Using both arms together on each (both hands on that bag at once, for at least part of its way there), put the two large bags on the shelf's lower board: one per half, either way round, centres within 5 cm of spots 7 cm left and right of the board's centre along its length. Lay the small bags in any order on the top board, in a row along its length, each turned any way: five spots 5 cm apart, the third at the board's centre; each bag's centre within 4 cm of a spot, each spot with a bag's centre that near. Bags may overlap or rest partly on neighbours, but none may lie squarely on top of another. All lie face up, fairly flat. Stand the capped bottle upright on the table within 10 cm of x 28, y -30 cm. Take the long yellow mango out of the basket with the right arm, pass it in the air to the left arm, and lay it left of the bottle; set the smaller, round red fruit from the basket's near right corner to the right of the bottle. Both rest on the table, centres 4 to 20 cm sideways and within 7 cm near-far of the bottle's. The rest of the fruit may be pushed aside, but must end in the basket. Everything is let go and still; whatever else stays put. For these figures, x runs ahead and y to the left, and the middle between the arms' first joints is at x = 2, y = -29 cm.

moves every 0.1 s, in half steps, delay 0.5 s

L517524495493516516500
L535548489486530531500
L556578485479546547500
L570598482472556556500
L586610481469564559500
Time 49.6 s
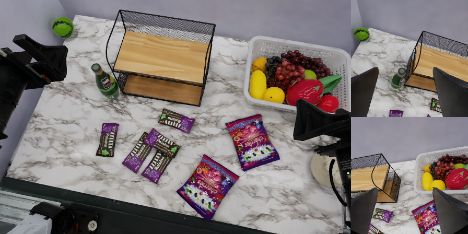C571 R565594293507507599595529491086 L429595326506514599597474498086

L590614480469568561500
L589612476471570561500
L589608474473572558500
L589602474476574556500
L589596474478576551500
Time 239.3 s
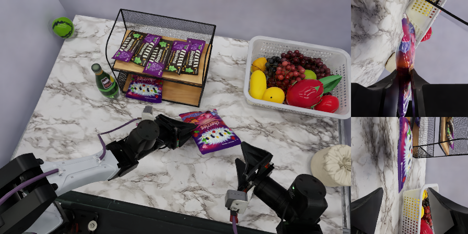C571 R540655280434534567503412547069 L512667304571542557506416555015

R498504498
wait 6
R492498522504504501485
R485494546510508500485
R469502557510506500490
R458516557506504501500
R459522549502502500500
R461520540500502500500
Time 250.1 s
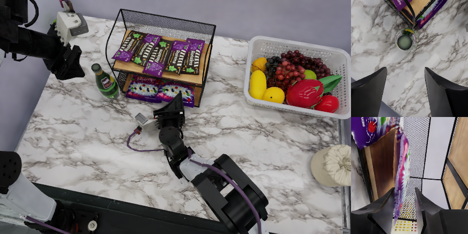C571 R499677334488513598497401513029 L431635341552579533555499416059

R509520462471502500512
R509514451471500498500
R509514455477500496500
R508508466483500495500
R501502475489500498500
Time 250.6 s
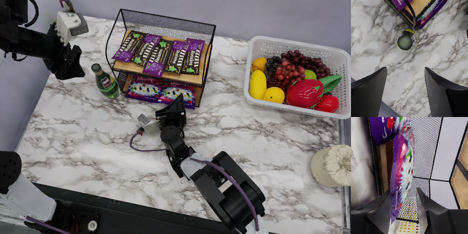C571 R500683334488517598496401516040 L431635341552579533555499416059

R500498478493498497500
R498492480
R496490480
R495488485
R494490489
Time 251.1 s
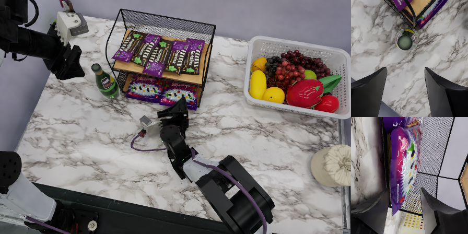C571 R503685331490527596496404527046 L431635341552579533555499416059

R496498493
R501506496
R504508499
R504506499
R502504502
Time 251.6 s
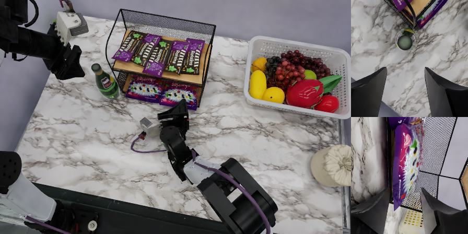C571 R502684329489529595495404529046 L431635341552579533555499416059

R502504502
R502504502
R502504502
hold
R502504502
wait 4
R507496476500504500500 L507518517504498499500
R515490452500506500500 L517538533508496500500
R521490418496508499500 L527560535506496499500
R515472403494506499500 L532568528502496500500
R510438398490506512510 L540552525
R511416402488508523510 L542542524
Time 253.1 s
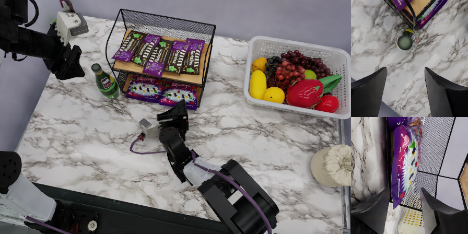C571 R502684328489530595495404529046 L431635341552579533555499416059

R546408436483520540507 L538542519502500500500
R579418466480532551500 L535548511498502500500
R610450490470542557500 L527542505
R628480499462544556500 L519534502494500501500
R625488502459544559500 L515526501
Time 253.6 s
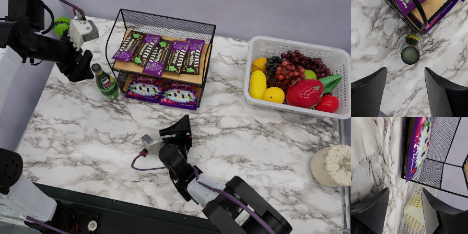C571 R505682312492536593494407535053 L434646345551579534556500417059

R609478505462540565500 L510522498494500501500
R593460514467540570500 L511522496494500501500
R589454519472540573500 L511522496494500501500
R584462524472540573500 L509520496494500499460
R579474527470540573500 L507516496496500499460
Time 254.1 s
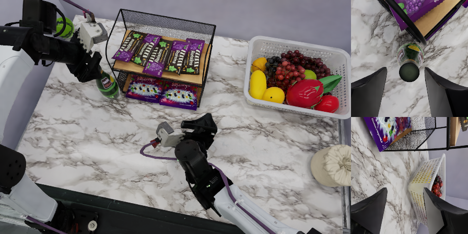C571 R521665308500541591532414539056 L437649348552578536555501417059

R570484535470538573500 L502508500498500500460
R562496547468538574500 L500504498498500500474
R553520553463538573500 L500502498498500500474
R548532556459538573500 L500502498498500500474
R547530562463538571500
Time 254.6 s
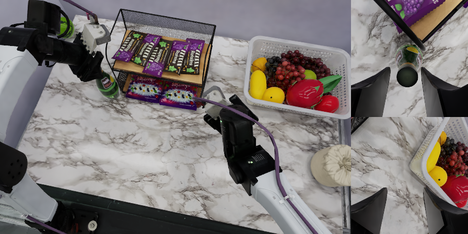C571 R544656314507556583574441533056 L439651347551579534556500417038

R550522568467538570500
R554514577479534559500
R555512583487528549500
R536526566491518535500
R516536550490508522500
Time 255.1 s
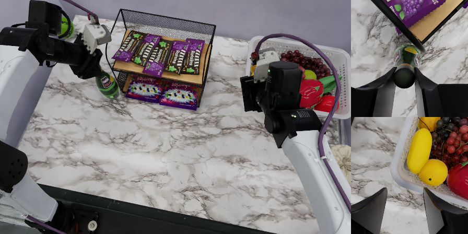C571 R560654327505569572597480512056 L439652347551579534556499417027

R498532521491500514500
R493516505494498509500
R492498500498496509500
R492488502501496506500
R494488501501496506500
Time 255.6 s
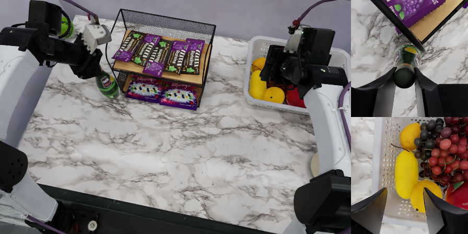C571 R573657345500575566599508490056 L439652347551579534556499417027

R496488503501496504500
R496488503
R498494502
R502504500
R504512497
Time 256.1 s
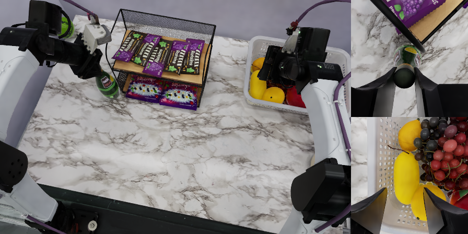C571 R573662347498578563599511489056 L439652347551579534556499417027

R504510497
R504506499
hold
hold
hold
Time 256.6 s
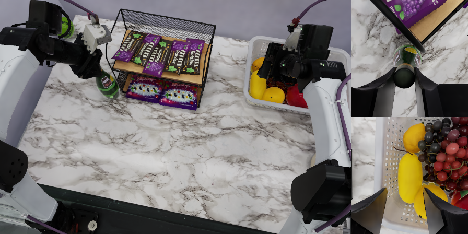C571 R572659347496577564599513490056 L439652347551579534556499417027

R496534493484496501500 L490484490496500501490
R493566487466492503500 L480464480492502502490
R493582497460492504500 L474440483500498500490
R492590502460492504500 L471414487508494498490
R494574509474494501500 L478412449512488498490
R494550520488494500500 L488410419518484496490
R493532514496494499500 L512410394522482496490
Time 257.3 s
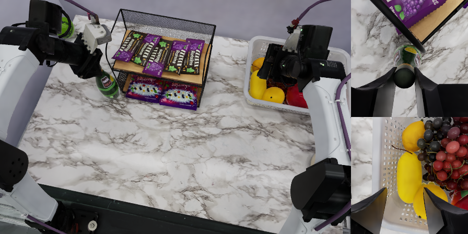C571 R572661347495579561599513490056 L439652348551579533556499417027

R492520512 L530410376521478494490
R492530491494496499500 L569410397525482493490
R491540484490498500500 L599414423533484489490
R493538483489498498507 L621420452534486487490
R497520486493500497507 L627428471536484485490
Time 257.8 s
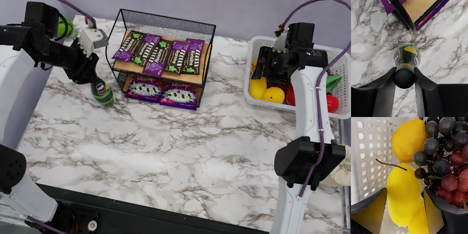C571 R573676353493587549599514491056 L435651338547584527559493419027

R498510490495500497507 L629430481533482483490
R496510491 L629432485535480481490
R494510489 L631428482533480479490
R494510489 L633428482532480477490
R494510489496500501468 L635430483530482476490
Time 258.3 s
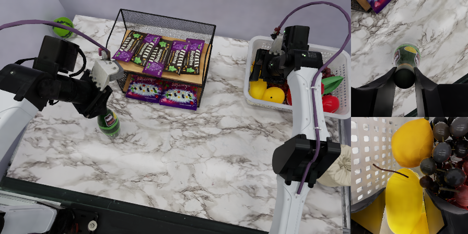C571 R572680353491588547599514492058 L449649313541587526563494423027

R494510491496500501468 L640430486528482476490
R495504493498500498477 L650428495527484474490
R497498495498500498480 L657418497531486469490
R499498494498500498480 L643418502529490464490
R501498494498502498480 L629418505529492462490
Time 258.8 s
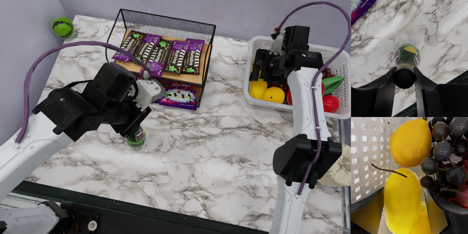C571 R572681353492588547599513492057 L472650301537588530565499424027

R501498494 L589434519525490462490
R501498494 L560450527524490467490
R501498496 L538458529520492467490
R501498496 L527468525519494472490
R501498496 L518476519517496474490
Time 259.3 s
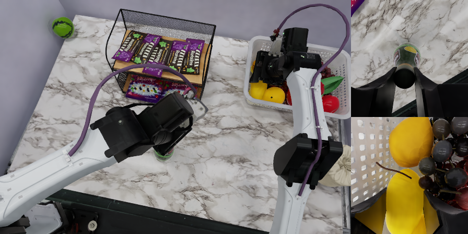C571 R572682353491588547599514492050 L495652291535588532565502424027

R501498496 L513484514516496478490
L506494511513496481490
L502504508509496486490
L504504507508496488490
L505504507506496491490
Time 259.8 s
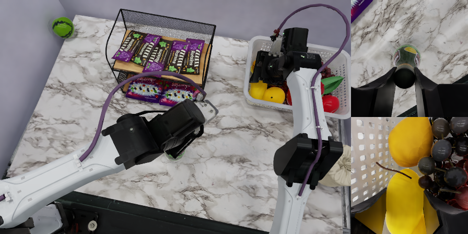C571 R572682352492588547599514492050 L501652291539585537567502425027

L508502509507496493540
L508504509505498493540
L505502507505498495537
L510492508506498491500
L512478510508498488500
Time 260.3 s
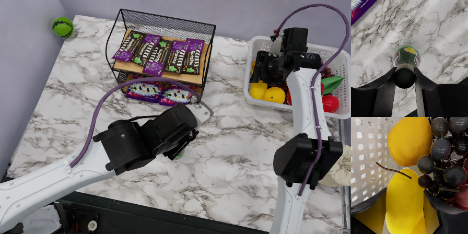C571 R572682352492588547599513491050 L500652291543581539567501426027

L512476510508498488500
L509474506506500491500
L505478503505500493500
L500480500
L498484500
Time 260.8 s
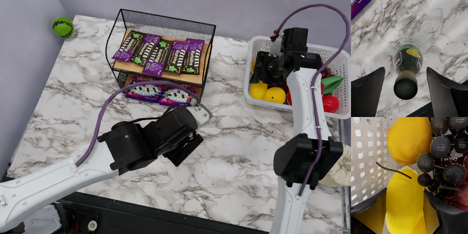C571 R572682352493589546599513491050 L500655291541582539568501426066

L498488498
hold
hold
L500504500
L500504500
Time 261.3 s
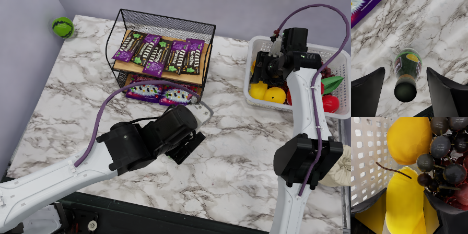C571 R572682352493589546599513491050 L501653292544580542568501427066

L500504500
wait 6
R497480505506500501490 L478488484495500507500
R496462509510500500490 L458474472493498514500
R494438524522500500490 L458426484507496505500
R496414544534498497490 L467376500523492493500
R497384545548498497490 L455362511546488485508
R497358545558498497490 L438370514562484484508
R494344534563500498490 L417410514571482490506
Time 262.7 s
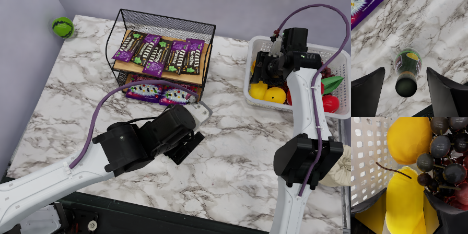C571 R572682351492589546599513491050 L500652292543580541568501427066

R496330533569502497490 L412444519576480495500
R486346511557506501490 L417470525575480497500
R477368488544512508490 L423478523571480498500
R454384464525514515490 L438482518558484497500
R432394444514516520490 L450484514546488495500
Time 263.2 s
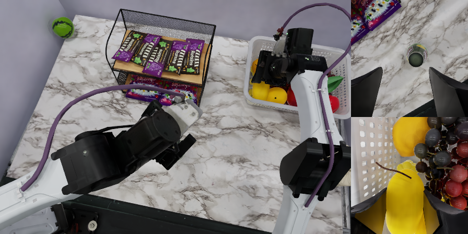C571 R572674349493585552599513492050 L492634290544569557571511431074

R415398431505518524490 L472482514529490494500
R406406415497520525490 L486486513520494496500
R405416411491522526490 L498486511512496498500
R405426411487524527490 L500494508508498498500
R396442419485526529490 L499498504506498499500
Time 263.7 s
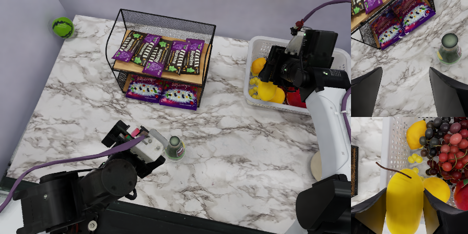C571 R569653342496573568598516489050 L476633289539544581575536444074

R387448425485526529490
R376452439487528529490
R370448450490528531490
R363444468494526530490
R359444479496526531490
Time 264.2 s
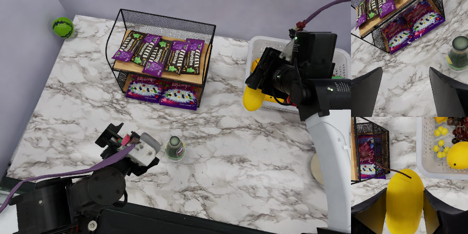C571 R551636325492576565594527479050 L474631290538536585576540449074

R360464493496524531490
R358492506494522530490
R371526517489520527490
R379538528491520524490
R391544536492518522490
